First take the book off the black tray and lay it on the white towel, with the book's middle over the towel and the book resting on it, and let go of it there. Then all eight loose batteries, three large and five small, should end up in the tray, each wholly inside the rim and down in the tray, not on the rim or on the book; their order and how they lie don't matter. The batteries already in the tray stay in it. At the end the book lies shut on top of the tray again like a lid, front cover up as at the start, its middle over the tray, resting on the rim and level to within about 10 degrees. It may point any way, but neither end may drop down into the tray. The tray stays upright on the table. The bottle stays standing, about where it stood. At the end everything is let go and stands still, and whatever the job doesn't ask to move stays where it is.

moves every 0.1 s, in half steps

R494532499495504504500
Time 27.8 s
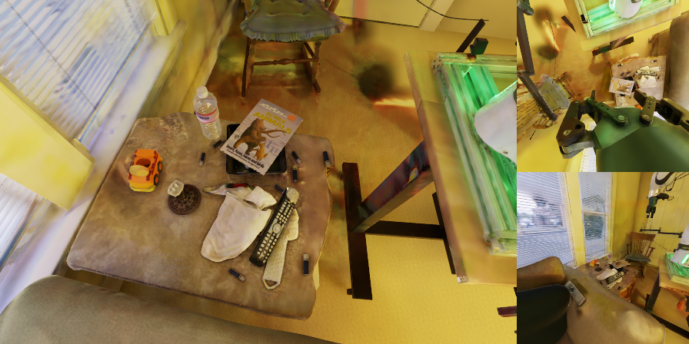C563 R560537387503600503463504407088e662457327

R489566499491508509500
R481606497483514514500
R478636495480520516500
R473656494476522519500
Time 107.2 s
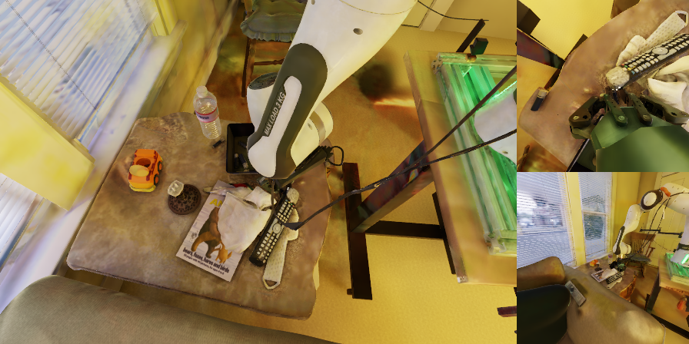C563 R518679322518595475417501444032e553513326

R500504500500498500468
R500502500500498500468
R500502500500498500471
R500502500500498500482
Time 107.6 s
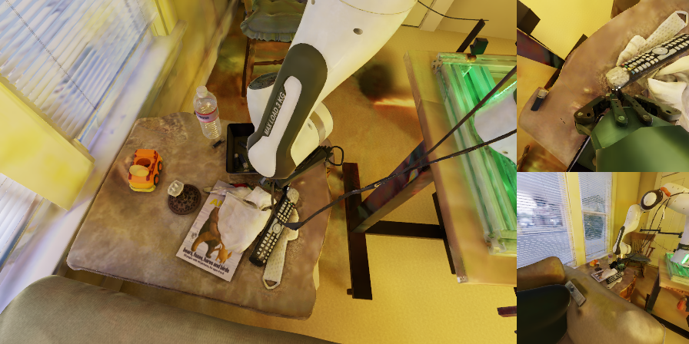C563 R518679322518595475417501444009e553512326

R492464510500498500491
R487428520500498500491
R471388548504502502491
R460360572507504504491
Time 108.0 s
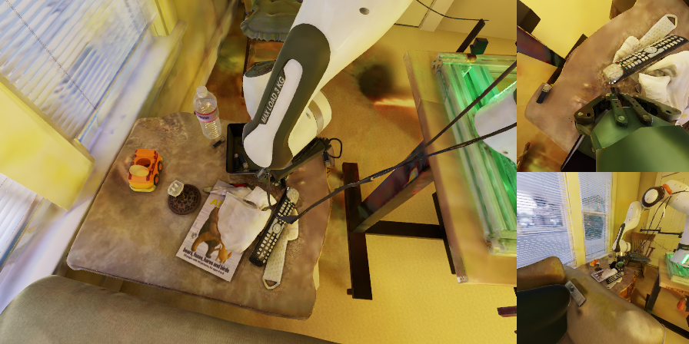C563 R516674324517595475417500444009e554509326

R447384608518512508491
R440418634528520511491
R437460651534526512491
R431492658540528515491
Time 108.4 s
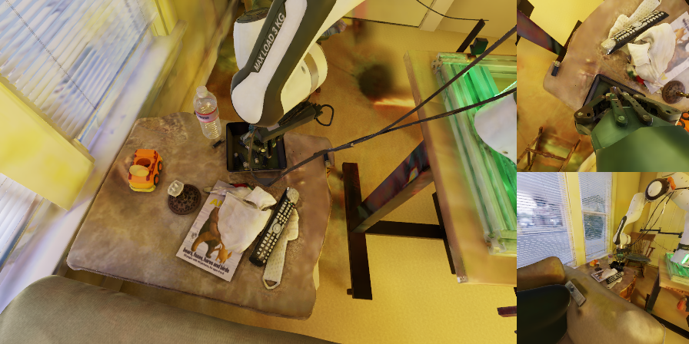C563 R505658344508598484412500452009e558498327

R434544640538524514491
R433588618533520514491
R449614577525512509491
R462626548518506505491
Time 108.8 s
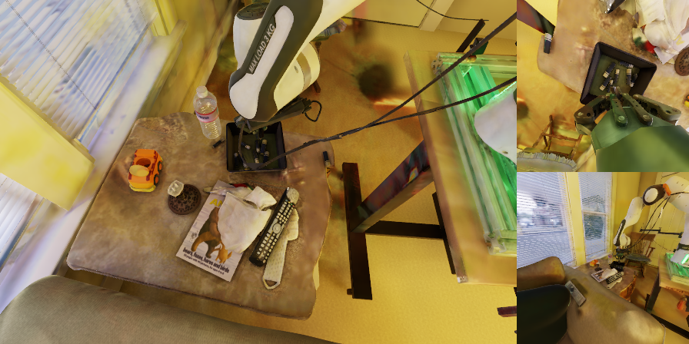C563 R500661358503600495408500460009e556503328

R471600527511504504491
R470568518506504506491
R469540510503504506491
R471524507503504506491
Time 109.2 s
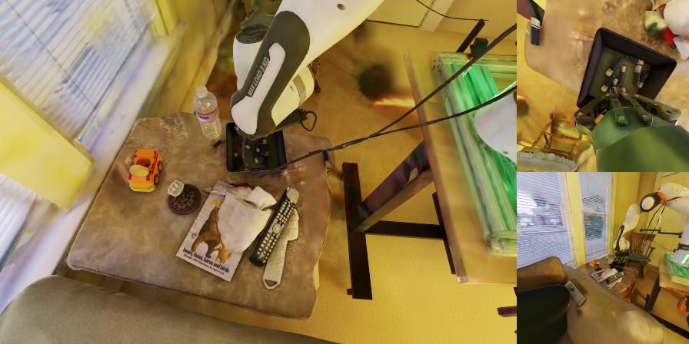C563 R499672361503600499409503459009e553513328

R474518506502504505491
R478518506502504505491e495520518
R483518506502504505491
R490516506
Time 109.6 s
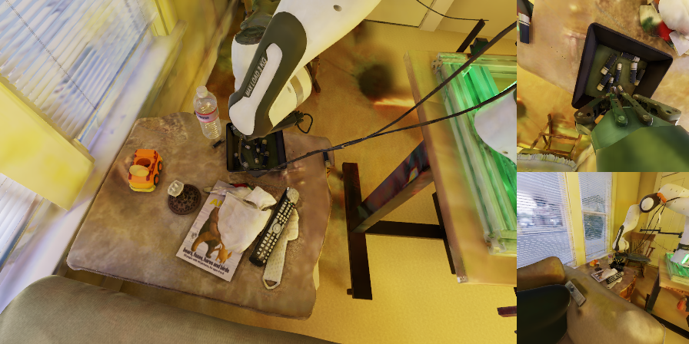C563 R497673361500600499408500461009e552514329

R497512505
R499504502
hold
R499496497
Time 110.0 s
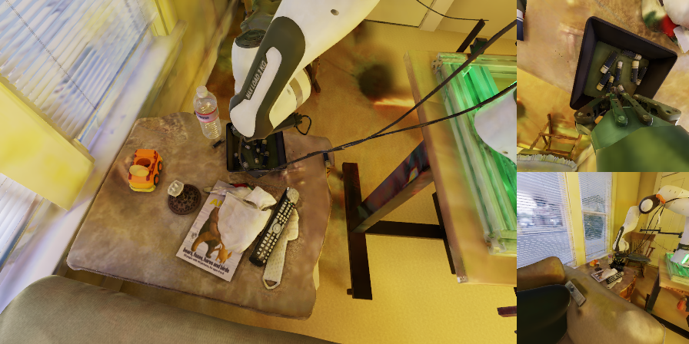C563 R496674362500600500408500462009e552516330

R501496498
R503496499
R503496499
R503496499
R503496499
R503496499
R503496499
R503496499
R503496499
R503496499
R503496499
R503496499
R503496499
R508458498501500498515
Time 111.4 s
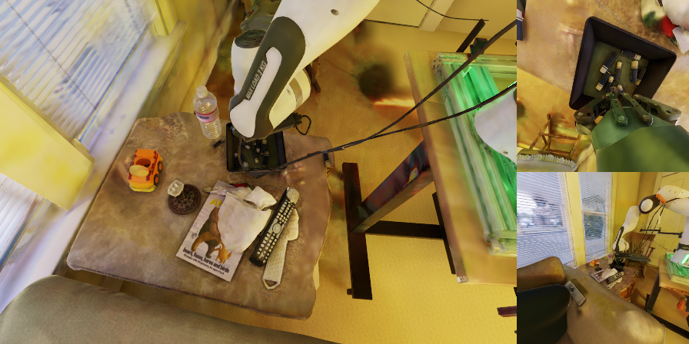C563 R496674362500600500408500461009e552515330

R514422496501502498515
R564414487501510498515
R612420475499518497506
R660446467497526496525
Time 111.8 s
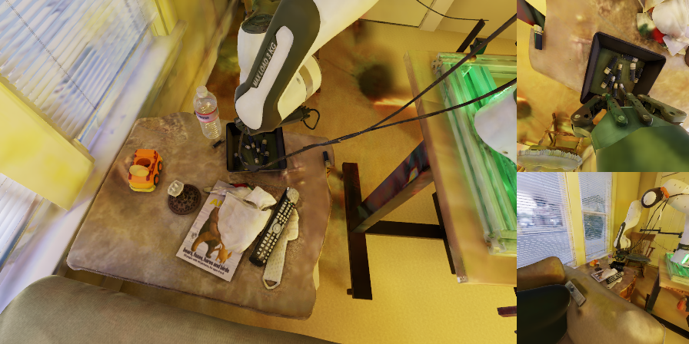C563 R502665361500600501406500466026e555506329

R682468461498530499525
R690482458498530499522
R686484461497530501513
R680486467497528501500
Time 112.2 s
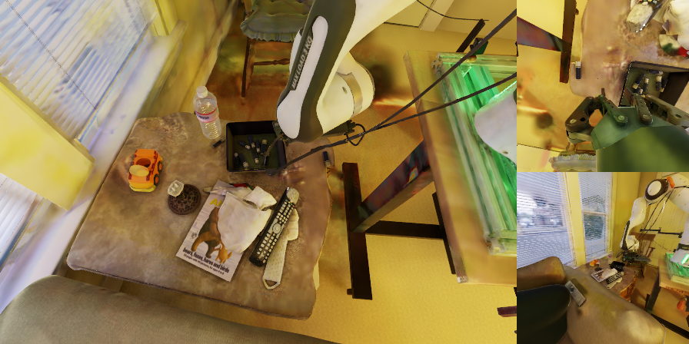C563 R530664354501600502402501482049e559498336

R673484472497528501500
R635522483495524502500
R602564490495520502500
R557592492496512500500e497620613
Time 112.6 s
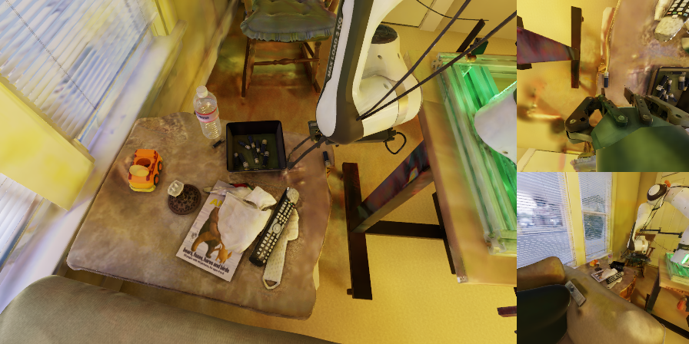C563 R550664352500600501400500492050e563502362

R529606489496510500500e480620553
R507598483498506499500
R494586490
R489562499
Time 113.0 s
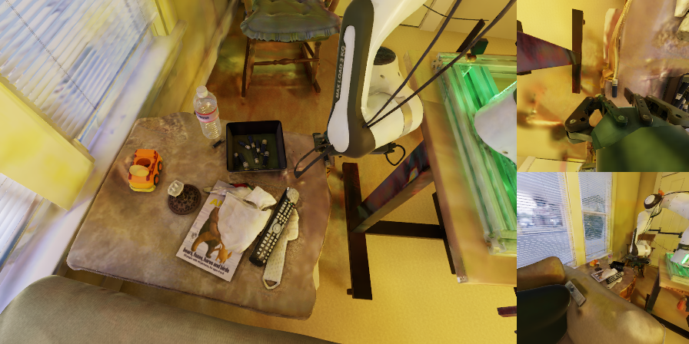C563 R553675349500600499400500493050e561513368

R490546506
R492534510
R494526511
R495524509
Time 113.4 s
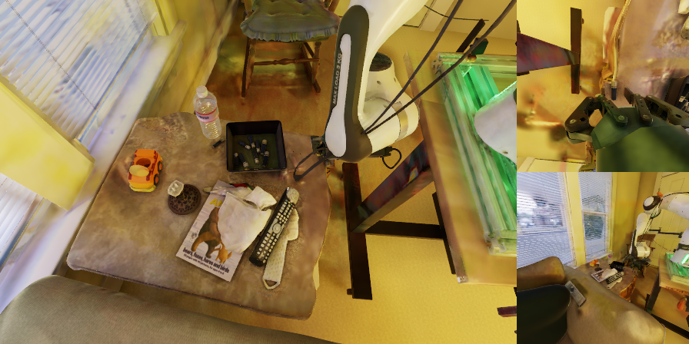C563 R552677349500600499400500493050e560516368

R498524508
R499522506
R501518503
R499510502
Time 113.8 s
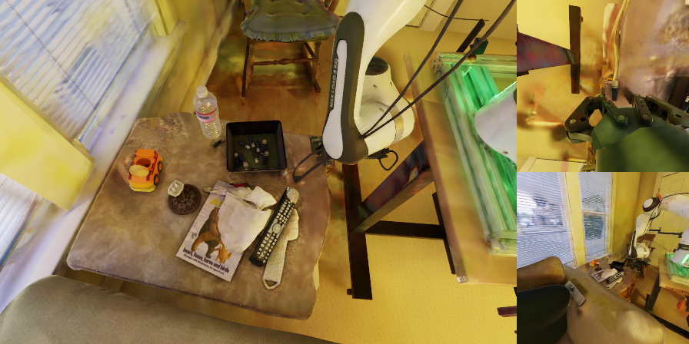C563 R552680350501600500400501495050e560518368

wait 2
R500496500
R500494500
R500494500
R500494500
R500494500
R501494498
R500494500
R500494500
R501494498
R501494498
R503496499
R503496499
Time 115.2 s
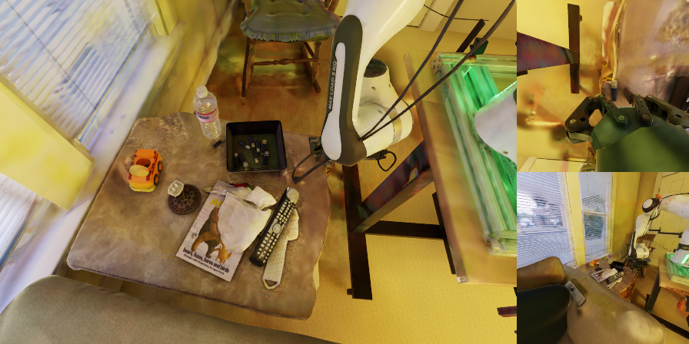C563 R552680350500600500400500495050e559519367

R504496497
R504496497
R504498497
hold
hold
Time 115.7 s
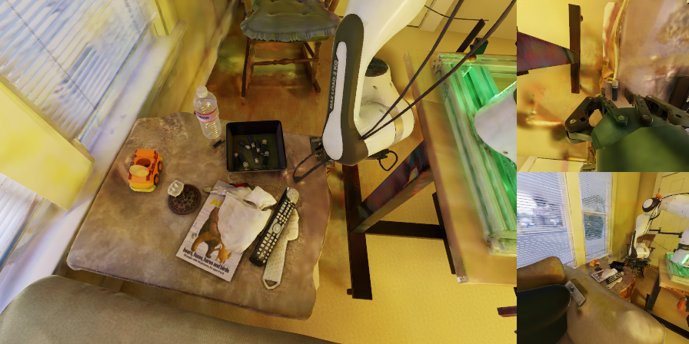C563 R552680350501600500400501494050e560519367

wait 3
R498502499
hold
R498502499500502500460
R498502499500502500460
R498502499500500500460
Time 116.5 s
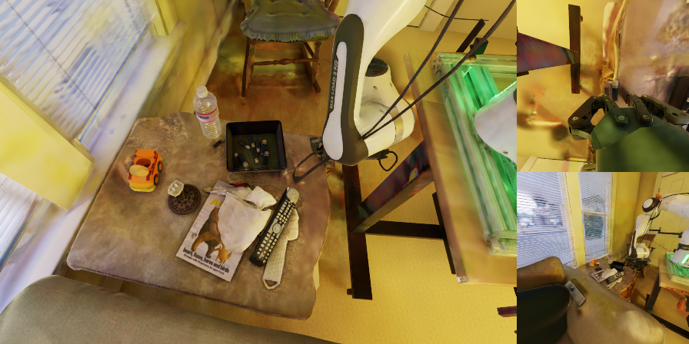C563 R552680350501600500400501495036e560519367

R498502499500500500464e496496491
R498502499500500500474e496496491
R500502500500500500484
R499464502500500500486
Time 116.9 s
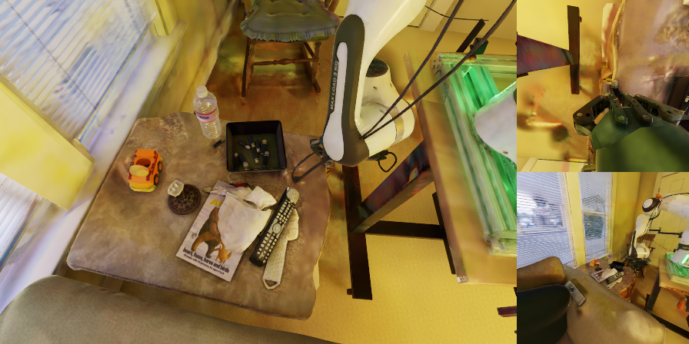C563 R552680350500600500400500496013e559517366

R496426503500500500486
R455402503500504500486e507372417
R417388498499508497490e506348361
R372408496501514498490
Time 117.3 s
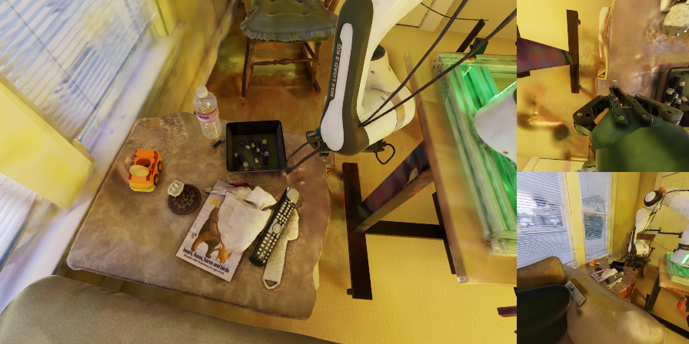C563 R546671351501600499400501498014e560507358

R339432489503516499490
R315462483501518503490
R313488486502518501490
R318506498502520501490
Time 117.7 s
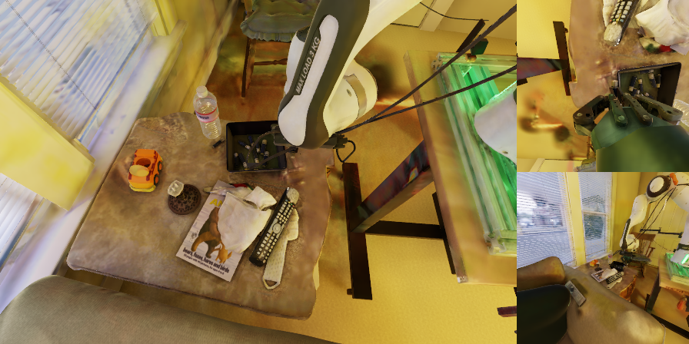C563 R521661346500600498400501507014e559496329

R322518512504520500490
R334552520504518500490
R346582522505516498490
R392606522505508498490
